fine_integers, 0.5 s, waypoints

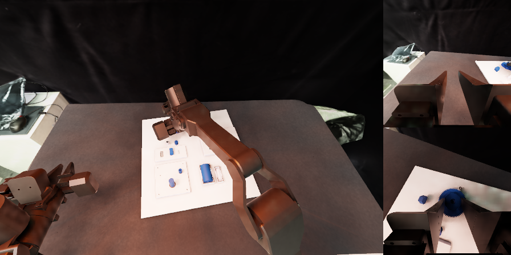R 549 25 48, 53 26 -81, 45 -90 0, 29. L 340 313 138, 93 18 -31, 19 -98 0, 23. Camera 164 -24 556, 59 -2 -81, -2 -100 1
54904,2544,4816,-27851,-6556,-9076,2922,34023,31300,13822,-24426,-2252,-17773,2304

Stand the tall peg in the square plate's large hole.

54926,2574,3869,-27886,-6535,-9064,2258,34016,31315,13798,-24442,-2239,-17744,2307
